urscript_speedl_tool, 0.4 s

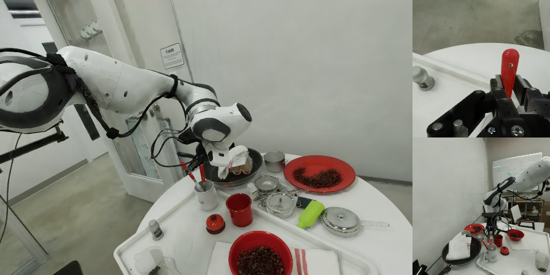R -169 398 679, -70 63 32, 44 3 90, 16. Camera 578, -9 38 92, 97 24 0

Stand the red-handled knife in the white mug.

speedl(in_tool([0.000, 0.000, 0.000, 0.00, 0.00, 0.00]), a=5)
rq_move(132)
